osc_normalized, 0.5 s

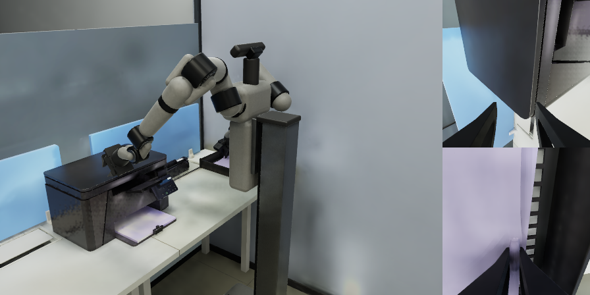R 496 -466 31, 22 -1 -98, 98 -1 22, 8. L 318 456 307, 77 2 -64, -64 -2 -77, 36. Base. Camera -739 1183 836, 57 -75 -34, -79 -61 0

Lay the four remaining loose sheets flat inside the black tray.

[-0.009, -0.011, -0.003, -0.006, 0.003, 0.004, 1.00, 0.000, 0.000, 0.000, 0.000, 0.000, 0.000, 0.16, 0.000, 0.000, 0.000]
